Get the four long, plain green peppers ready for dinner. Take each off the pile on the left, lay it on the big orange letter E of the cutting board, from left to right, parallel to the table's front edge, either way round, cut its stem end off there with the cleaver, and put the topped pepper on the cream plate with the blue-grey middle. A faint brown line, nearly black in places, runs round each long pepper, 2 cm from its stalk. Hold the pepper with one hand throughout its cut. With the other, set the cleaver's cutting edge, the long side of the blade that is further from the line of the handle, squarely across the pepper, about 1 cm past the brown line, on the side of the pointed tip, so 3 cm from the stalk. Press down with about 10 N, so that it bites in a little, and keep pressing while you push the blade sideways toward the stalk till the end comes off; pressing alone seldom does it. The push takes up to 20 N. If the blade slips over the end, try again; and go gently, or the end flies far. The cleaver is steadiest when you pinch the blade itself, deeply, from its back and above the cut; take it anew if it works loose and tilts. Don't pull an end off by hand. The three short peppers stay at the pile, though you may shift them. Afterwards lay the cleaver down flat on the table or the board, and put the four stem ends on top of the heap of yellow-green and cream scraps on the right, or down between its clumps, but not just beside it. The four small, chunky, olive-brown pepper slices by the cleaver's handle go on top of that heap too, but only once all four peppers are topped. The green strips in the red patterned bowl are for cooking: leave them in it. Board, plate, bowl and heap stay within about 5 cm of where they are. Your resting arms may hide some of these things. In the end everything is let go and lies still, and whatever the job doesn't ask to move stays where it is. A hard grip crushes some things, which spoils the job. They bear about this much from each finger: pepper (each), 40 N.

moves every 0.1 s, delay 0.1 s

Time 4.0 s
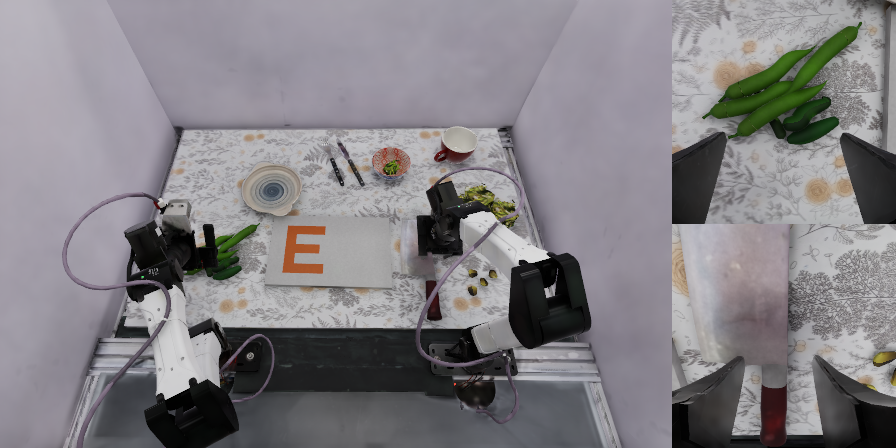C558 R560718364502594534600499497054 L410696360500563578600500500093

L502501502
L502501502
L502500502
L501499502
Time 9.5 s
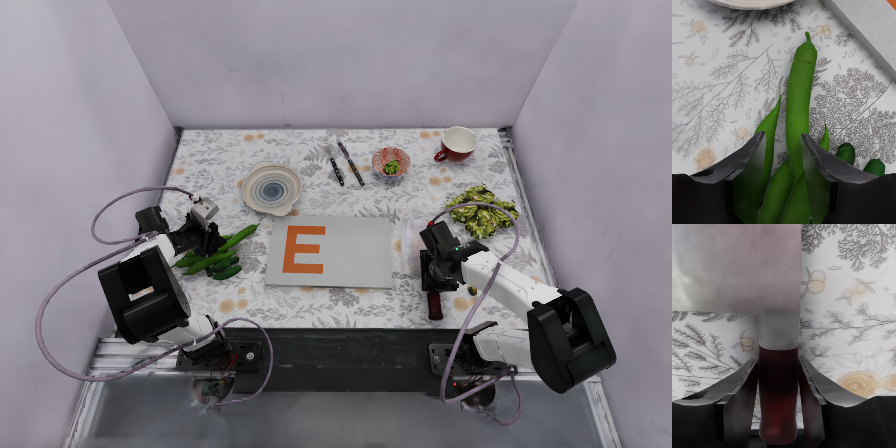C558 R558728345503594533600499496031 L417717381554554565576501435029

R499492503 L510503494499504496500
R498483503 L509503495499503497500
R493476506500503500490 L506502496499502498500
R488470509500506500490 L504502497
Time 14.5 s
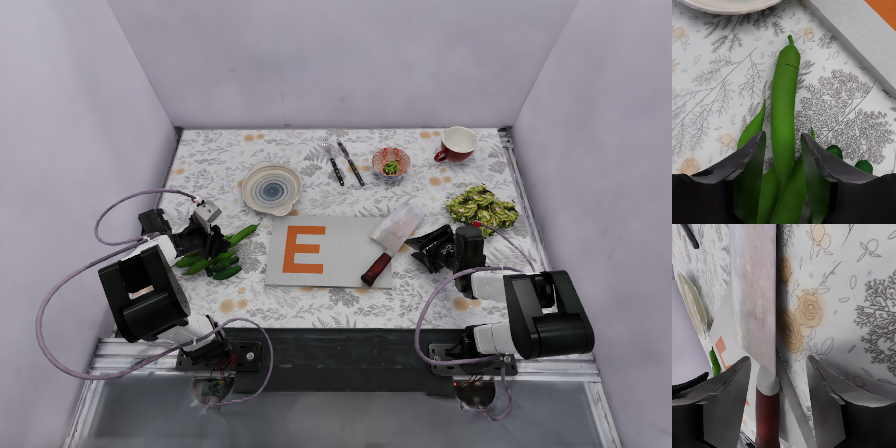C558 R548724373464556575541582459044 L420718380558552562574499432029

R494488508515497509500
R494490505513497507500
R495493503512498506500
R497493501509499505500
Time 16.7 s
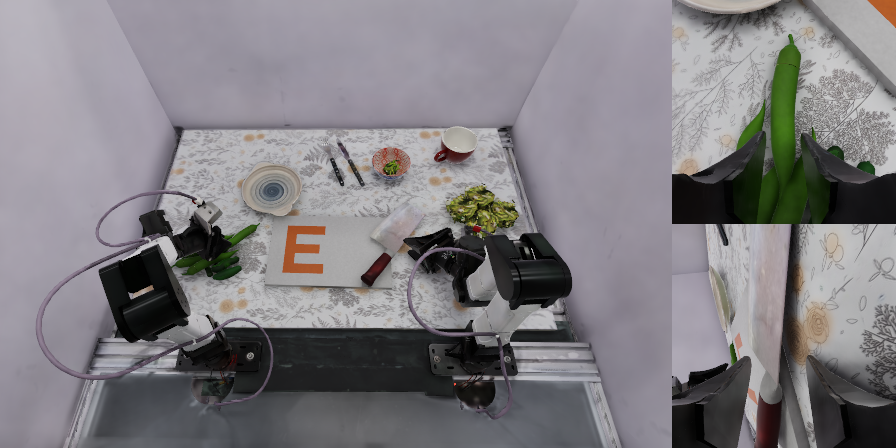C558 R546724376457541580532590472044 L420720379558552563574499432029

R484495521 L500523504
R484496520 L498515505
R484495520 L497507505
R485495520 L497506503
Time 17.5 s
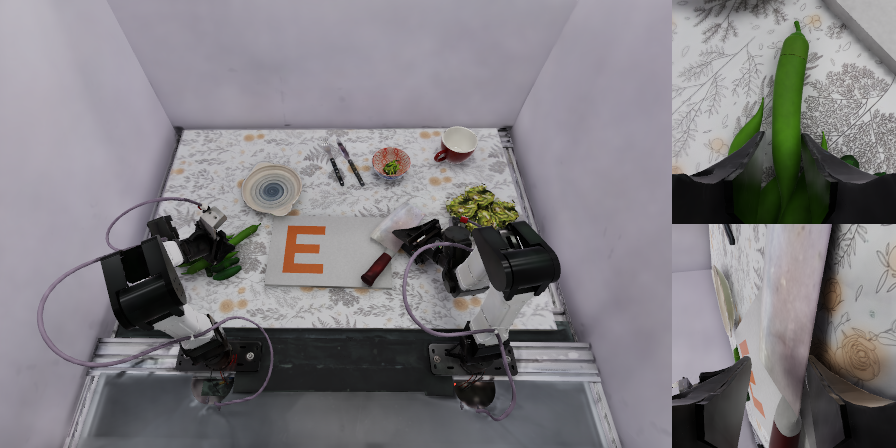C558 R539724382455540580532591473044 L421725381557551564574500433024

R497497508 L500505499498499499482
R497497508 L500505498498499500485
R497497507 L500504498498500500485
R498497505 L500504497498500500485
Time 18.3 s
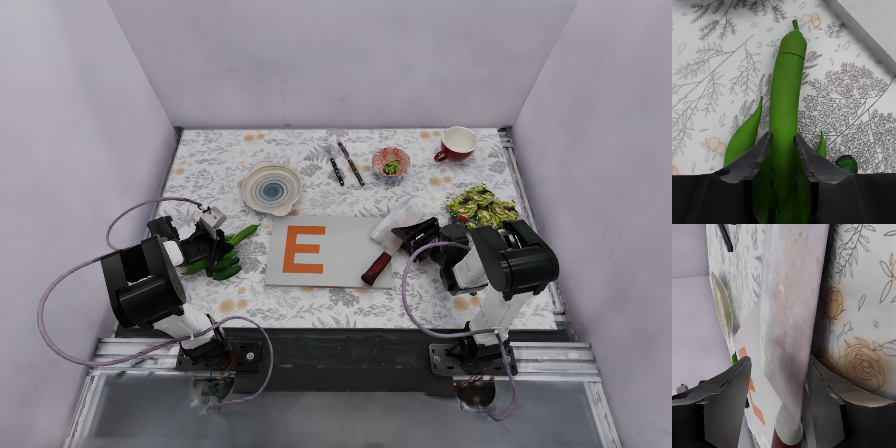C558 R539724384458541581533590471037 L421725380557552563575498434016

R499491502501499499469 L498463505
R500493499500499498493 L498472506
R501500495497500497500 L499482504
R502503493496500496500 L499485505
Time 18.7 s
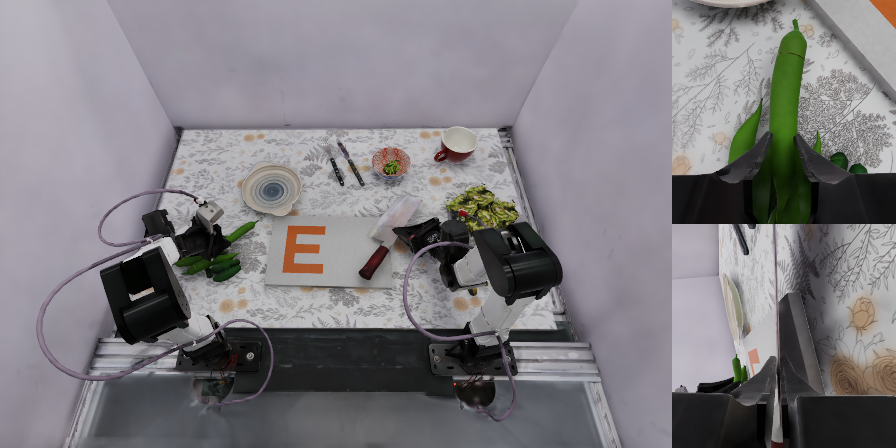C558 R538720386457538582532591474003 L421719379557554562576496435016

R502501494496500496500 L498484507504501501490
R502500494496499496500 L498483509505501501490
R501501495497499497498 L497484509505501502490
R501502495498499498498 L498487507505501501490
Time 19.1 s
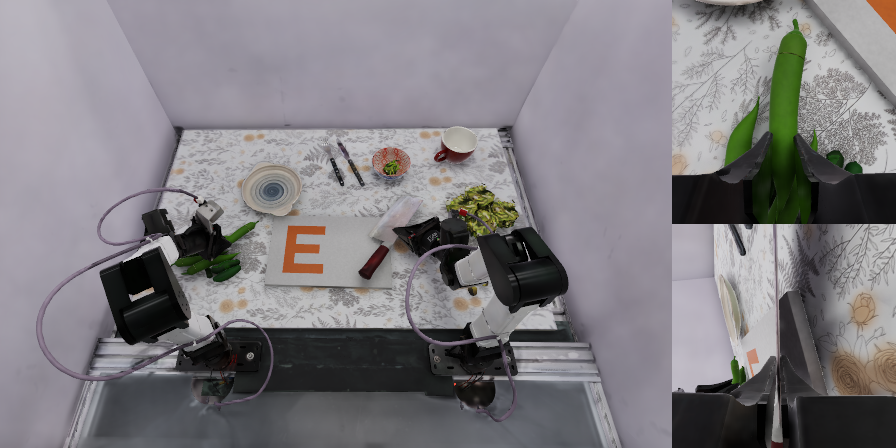C558 R538719386458541581533590472003 L421718379557554562576496435016

R499495497494498492498 L500492503503501500490
R496487499489497486498 L502498501
R493482499484497481498 L502499500
R493481498482497479498 L502499500
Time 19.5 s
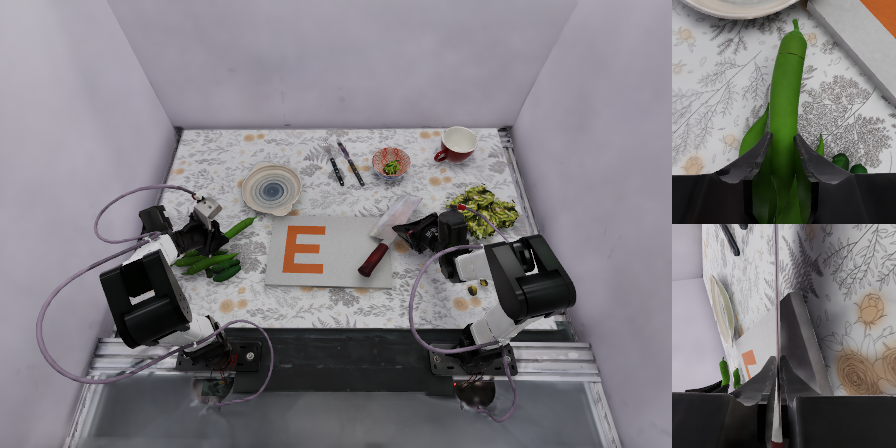C558 R537717387461549578540585467002 L420716380556553563576498435016

R493485495483494478498 L502499500
R495491492484492477498
R495494489485490477498
R493494490487488478498
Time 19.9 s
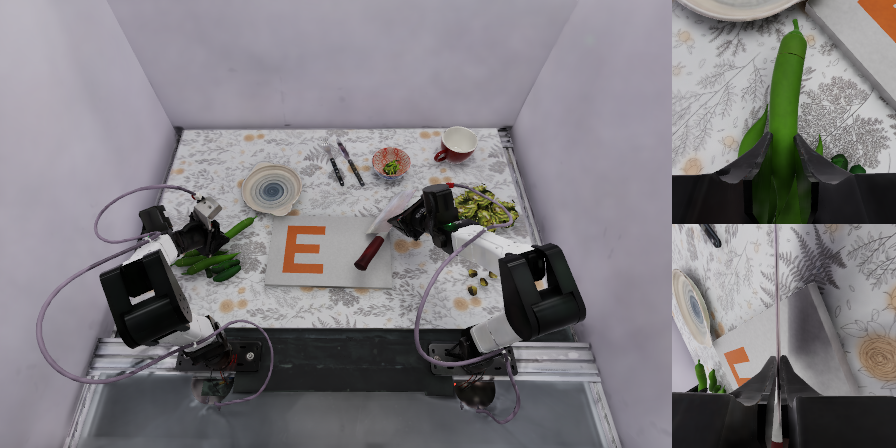C558 R534711388469568567558569457002 L420716380557553563575498434016

R491495491487487478498
R491495491487487478498
R491494491487487478498
R492493490488487478498
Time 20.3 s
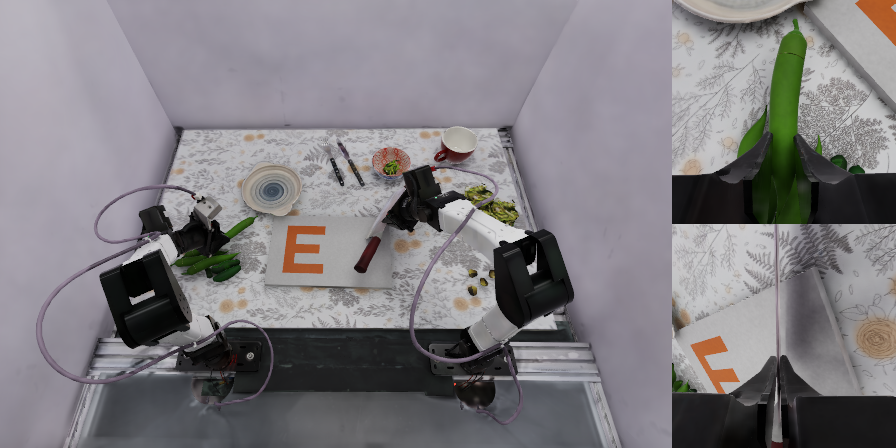C558 R529709387477582553576549457002 L421715380557552563575498434016

R492494488489486478498
R493495486489486478498
R493496484490484478498
R493496483491483477498
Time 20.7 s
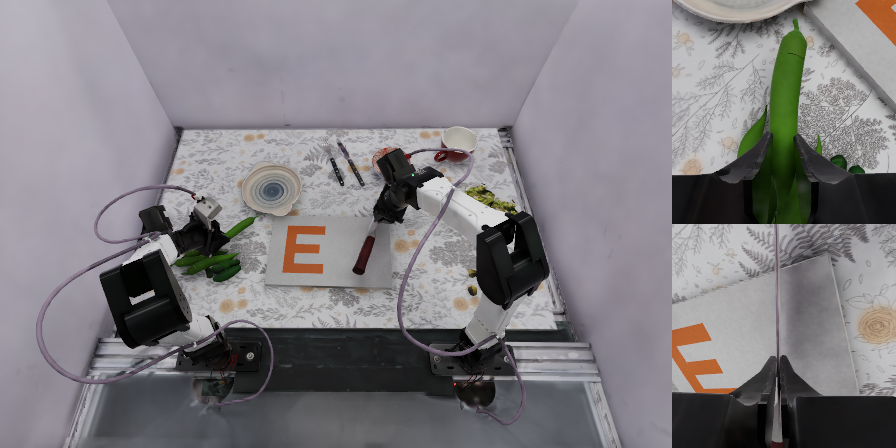C558 R523707387487590542589529465002 L421715380557552563575498434016

R494497481492482477498
R495497480493482477498
R498499481494484479498
R501502482494486480498
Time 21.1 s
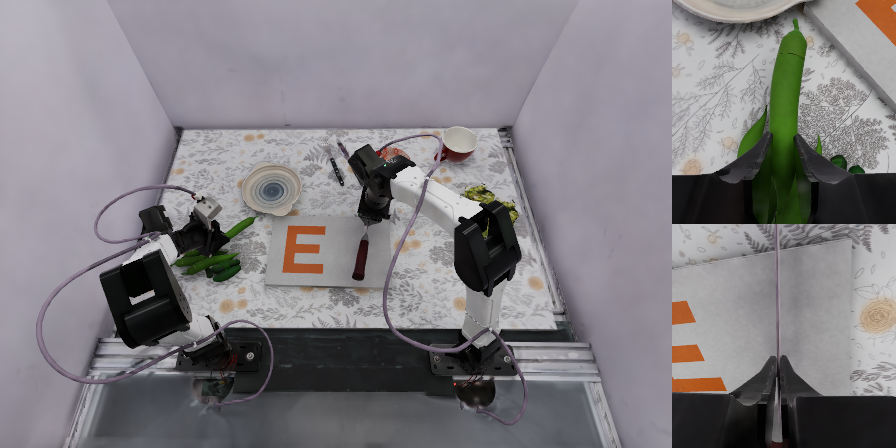C558 R516707384498594534597510480002 L421715380557552563575498434016

R507505487495491485498
R511508491497494489498
R514505493498497493498
R514503495498499494498
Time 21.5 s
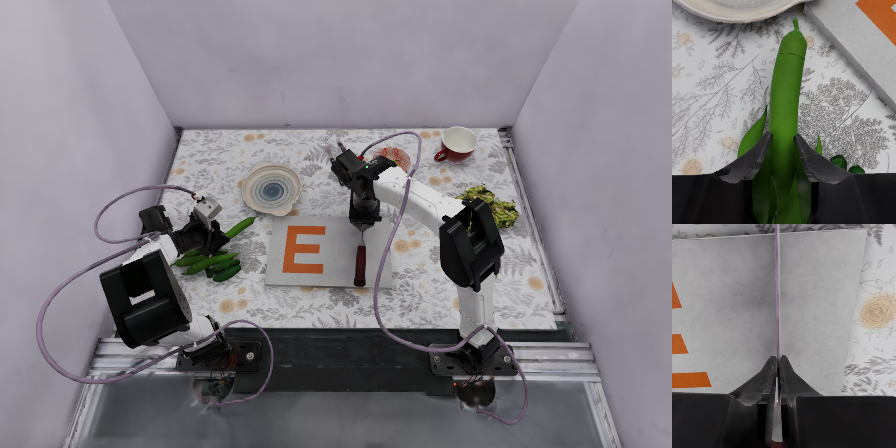C558 R514709381504595531599499489002 L421715380557552563575498434016

R513503494498499495498
R513502494498499495498
R513503494498499495498
R513503494498499495498
R512503494498500495514
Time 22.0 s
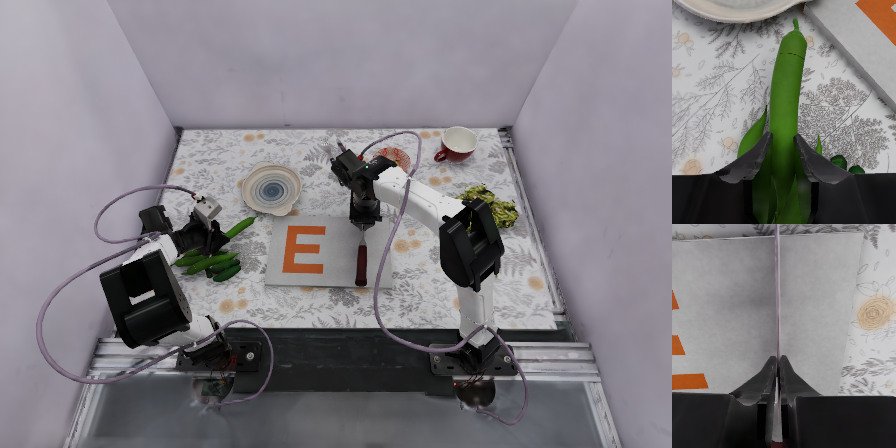C558 R514709382505595532599498490002 L421715380557552563575498434016

R511502494498500496511
R510502494498500496510
R506501495
R502498497
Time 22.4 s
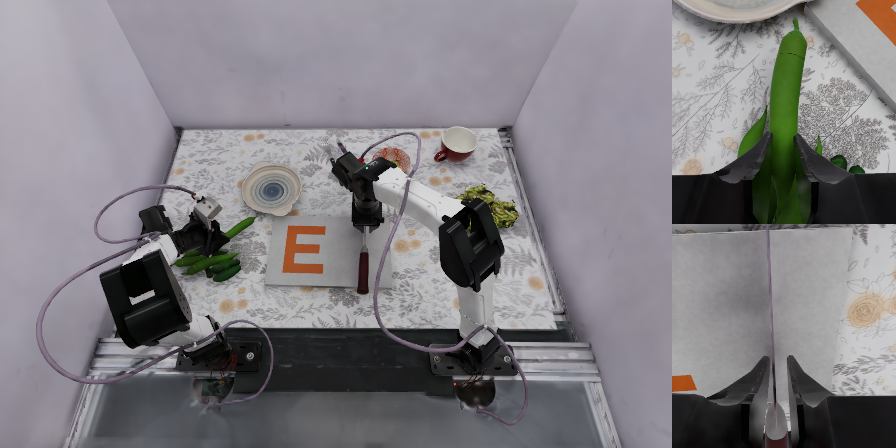C558 R517710380508595530599494491014 L421715380557552563575498434016

R501498499
R499503500501500502500
R497508502502500503500
R495507502502500504500
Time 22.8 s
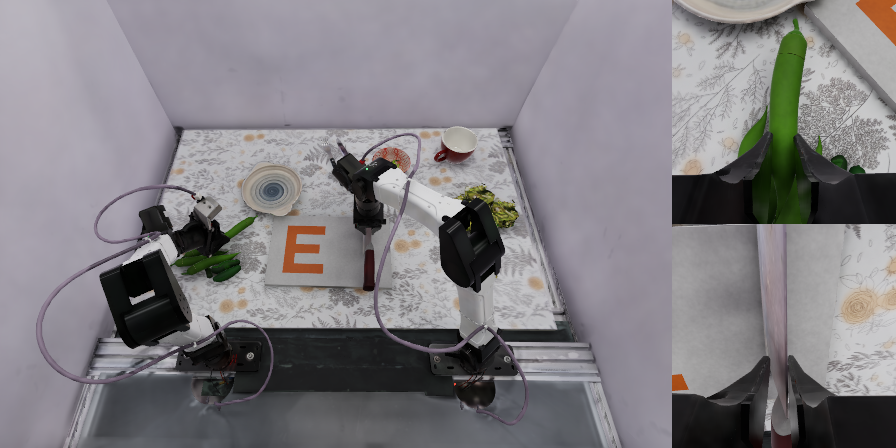C558 R518711379510595529599492491014 L421715380557552563575498434016

R491508506503500505500
R489508507504500506500
R488510507504500506500
R488509507503500506500
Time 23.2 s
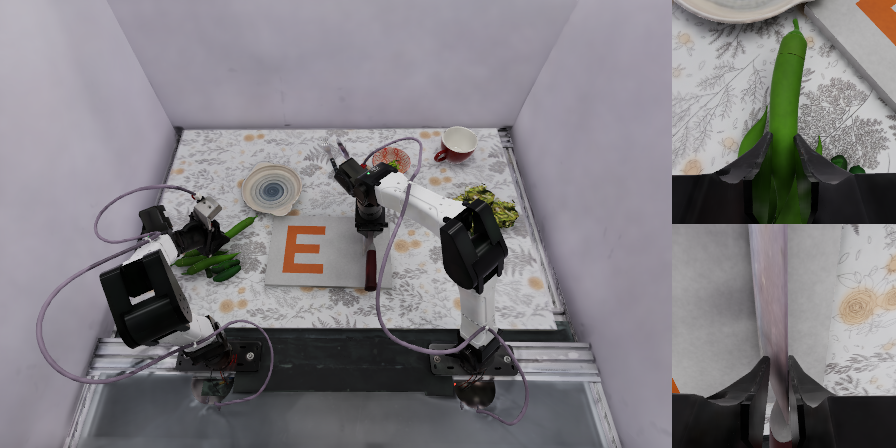C558 R519713378510595530599492491014 L421715380557552563575498434016

R489511508502501505500
R489514507502501505500
R489516507502501505500
R489516506502500505500
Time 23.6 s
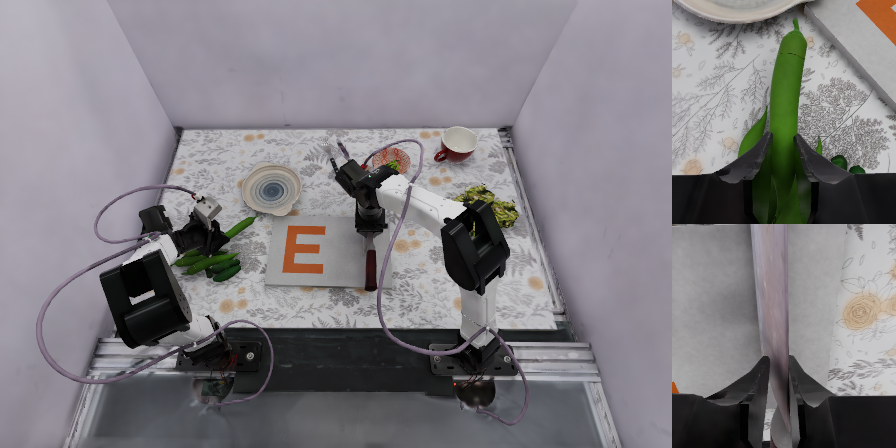C558 R519714379509594532599494491014 L421715380557552563575498434016

R490514505501501504500
R491511505501501504500
R492509504500501503500
R493509504500501503500
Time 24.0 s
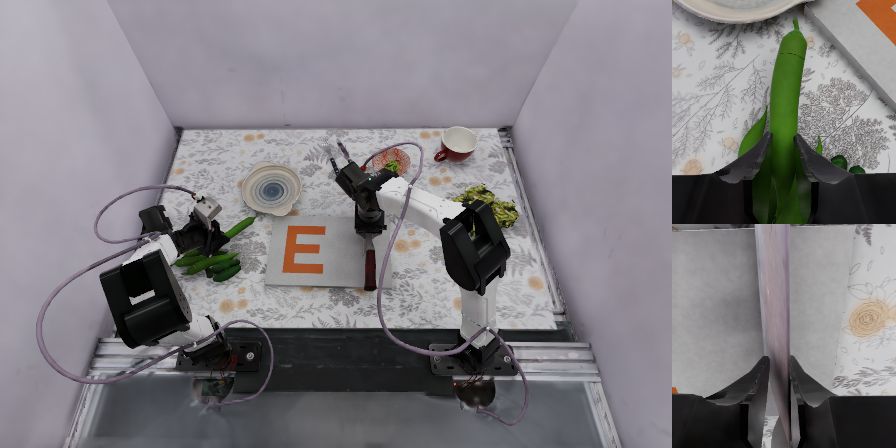C558 R518716379507594533600495491014 L421715380557552563575498434016

R493508503
R493508503
R493507503
R494506503
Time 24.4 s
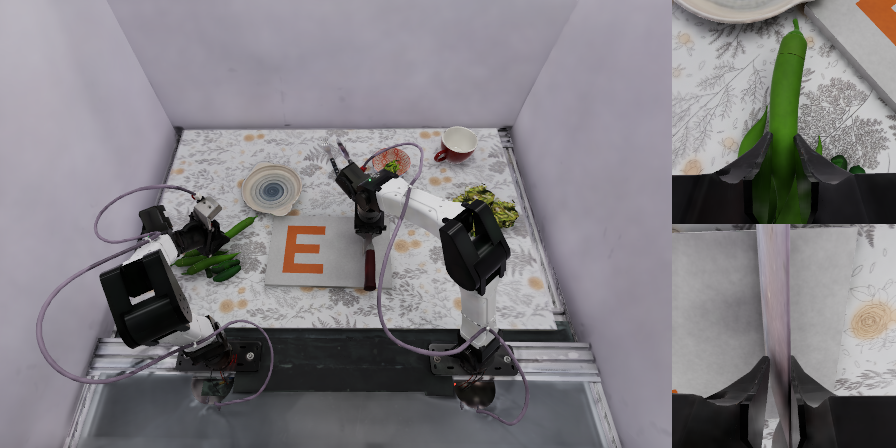C558 R518716380507594534600496491014 L421715380557552563575498434016

R495506502
R496504501
R497502500
hold
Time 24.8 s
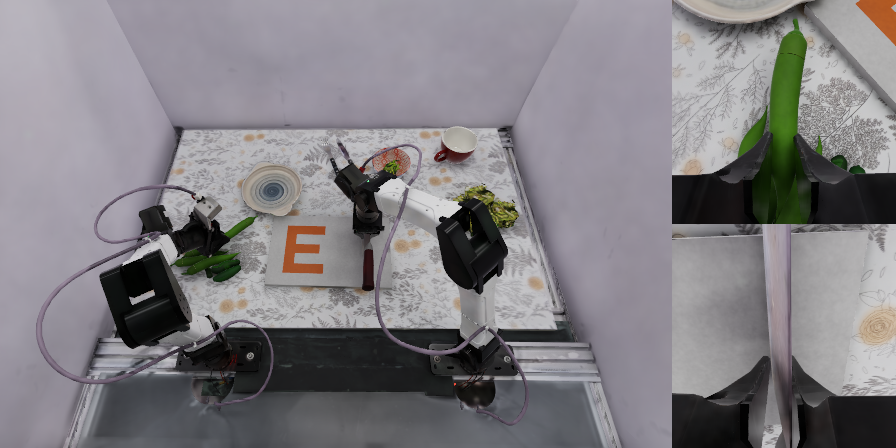C558 R516718380505594534600497491014 L421715380557552563575498434016

hold
hold
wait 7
R500498500500500500486 L511494500500507500490
R500498500500500500486 L523487500500515500490
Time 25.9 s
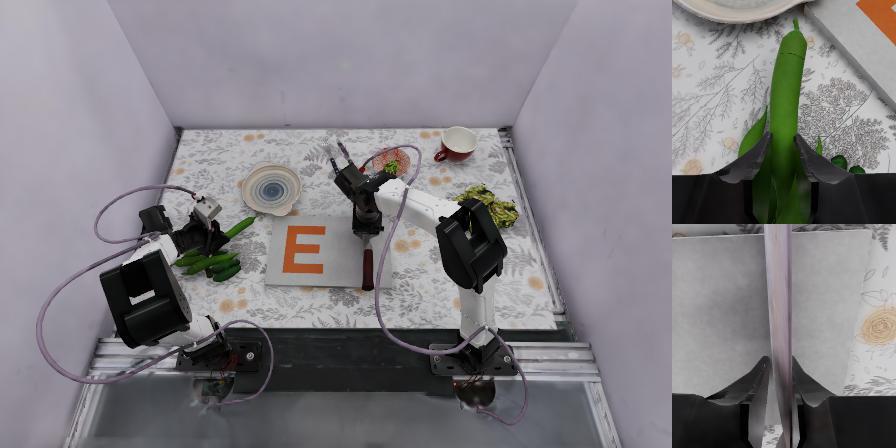C558 R516718380505594533600498491011 L421715380557552563575498434016

R501498500500500500493 L537487500500522500490
R502499500 L546488501501526500490
R502499499 L536493498501519499490
R502499499 L537497495500519498490
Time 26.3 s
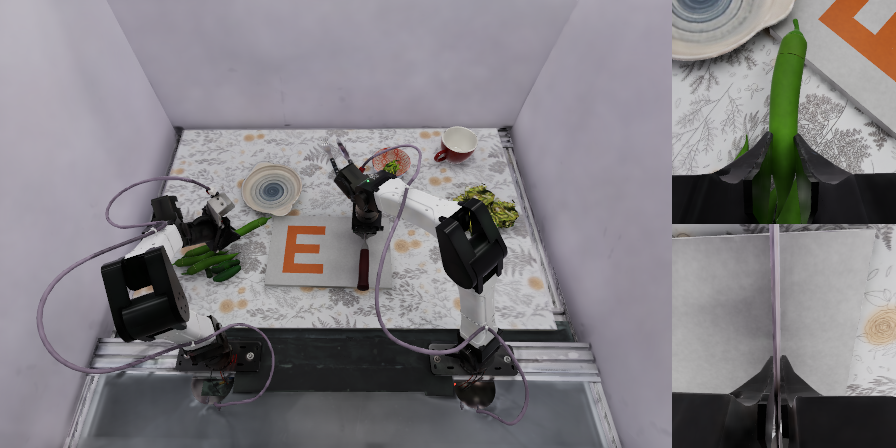C558 R516718380504594533600499490002 L431714381567553551561499421016

R502499499 L537496497501520498490
R502499500 L531495500501517498490
R502499499 L537494500501519498490
R502499499 L538493500502520498490
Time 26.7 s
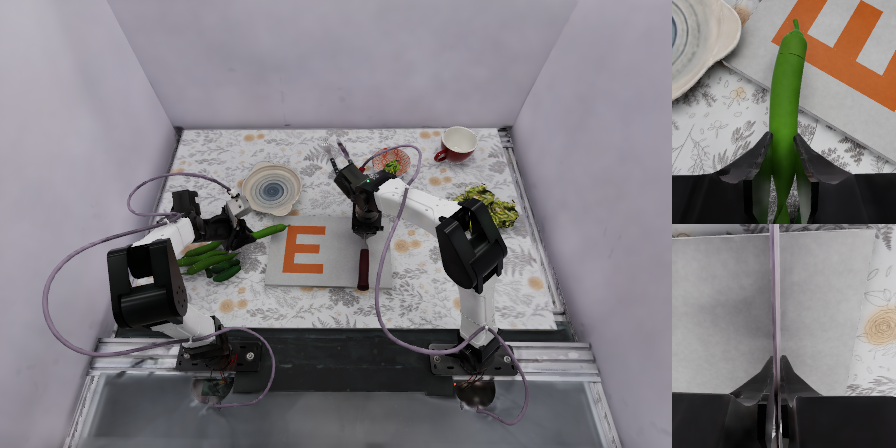C558 R516718380504594533600499490002 L441715379575554538546498411016

R502499500 L531493501502516498490
L536493500501519497490
R502499500 L537494499501519497490
L532493500501516498490
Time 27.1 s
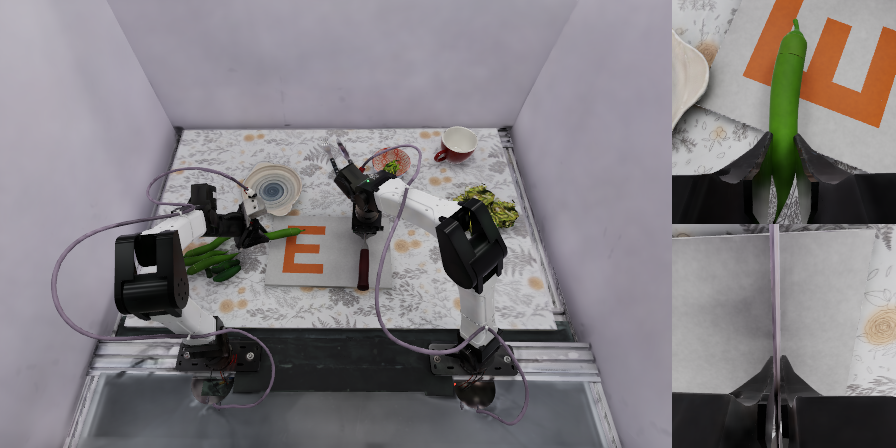C558 R516718380504594533600499490002 L451715379581554525531498405016

R501490499 L536496498501519497490
R501481500 L535499497500520497490
R500473501 L531503499500517497490
R497465505503500501498 L527506497500512497490
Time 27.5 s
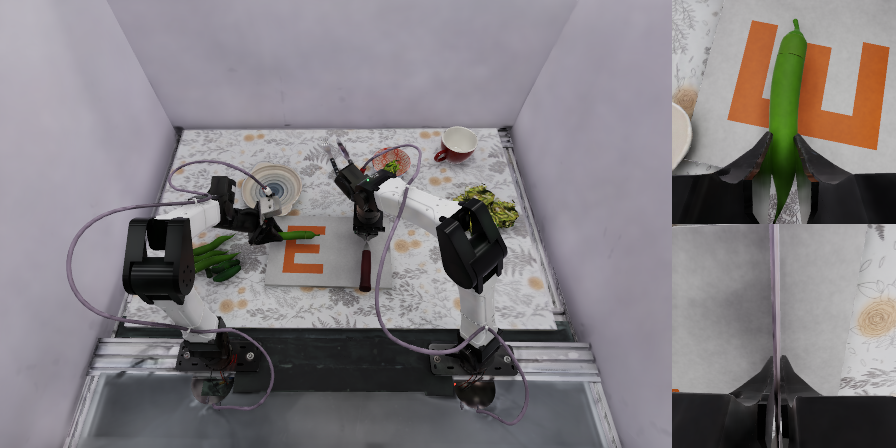C558 R517717379507595530599496491002 L461717380584553510513498401016

R495462507504500502498 L517506496500506497490
R496461505504500502498 L513507499501502497490
R485470502503499502498 L511512498500501497490
R472479498502497502498 L511516496
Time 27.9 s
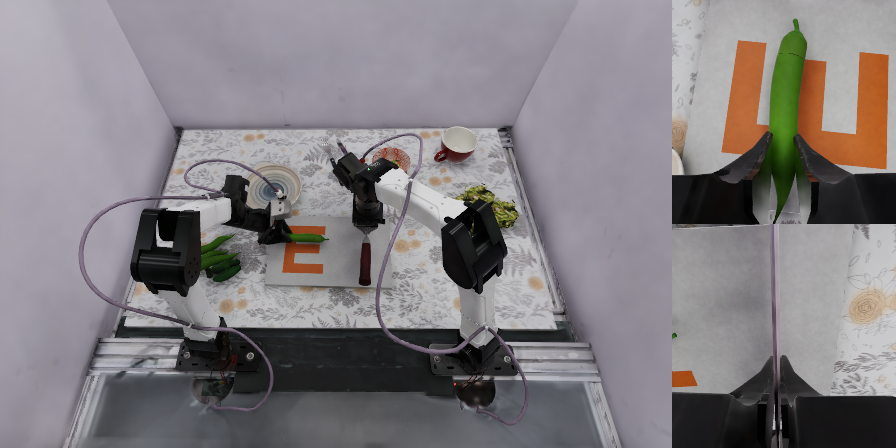C558 R516708379507595530599496491002 L466719380585553505506500400016

R460487496502496502498 L508512496498501498490
R452496493501495502498 L506506497
R456501494500499502498 L503503496
R462500498501504503498 L503503495497500499490
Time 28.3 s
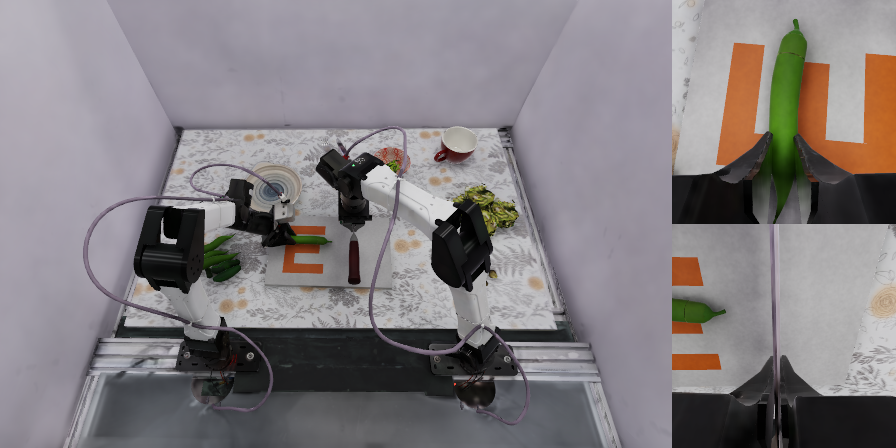C558 R506705378505595531600496497002 L468722380585552505505501400016

R466498502502507504498 L502503494496500499490
R467497503503509504498 L502503493496500499490
R475496503503507504498 L502503493496500499490
R476497502503507503498 L502503494497500499490
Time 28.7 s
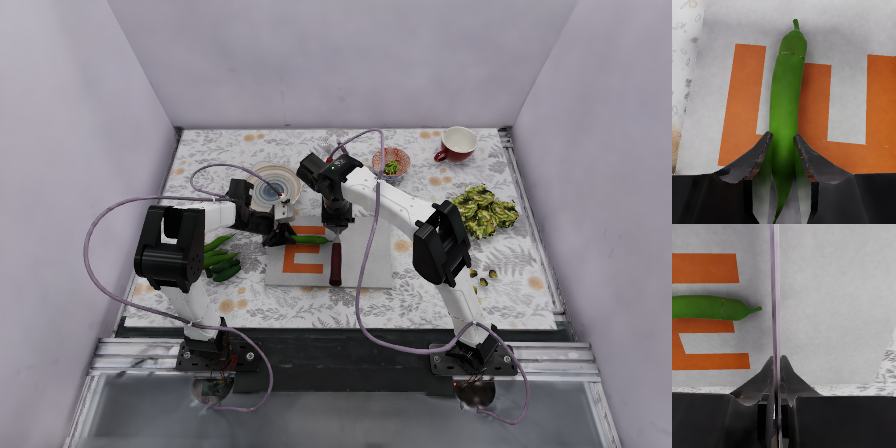C558 R496706378505595530600497494002 L468722380585552505506501400016

R479496502503506503498 L501503494
R477495504503506503498 L501502496
R481496503503505503498 L500502497
R484497502503505503498 L500501498
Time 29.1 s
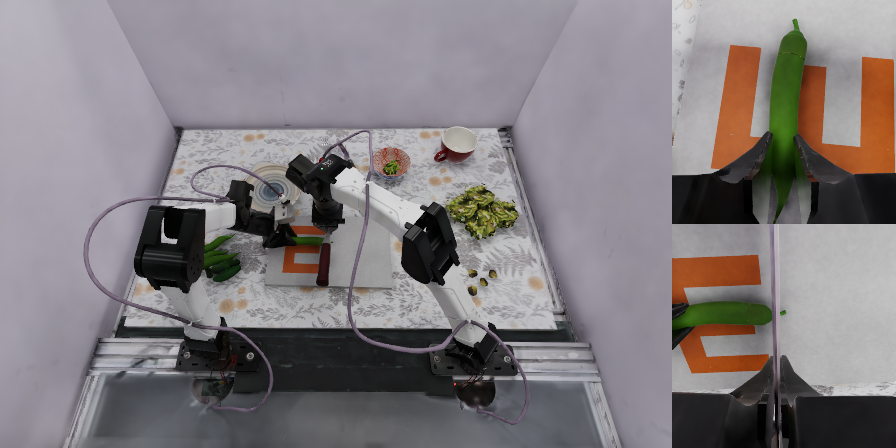C558 R491707378505595530600498491002 L468722379586551505506500400016

R487497501503505503498 L499501498
R486495502503504503498 L499501498
R483495504503504504498
R482495503503504504498
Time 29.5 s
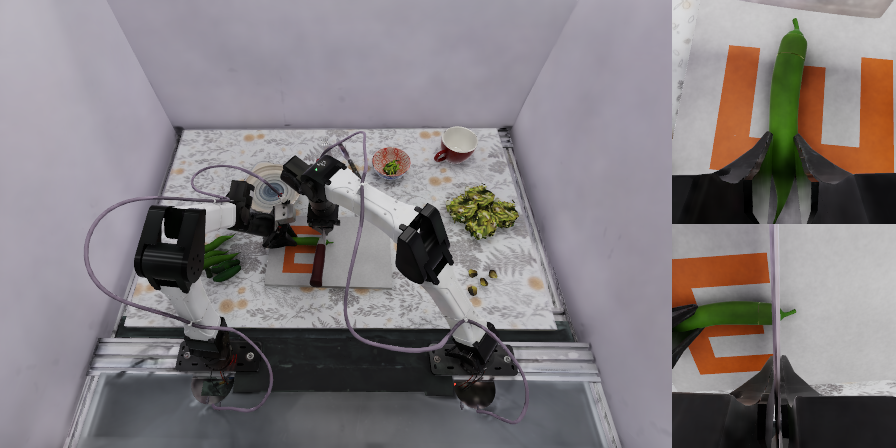C558 R489707378506595529599498488002 L468723379586551504506499400016

R483496502503504503498
R487496501503503503498
R490495501503502503498
R493495502503502503498
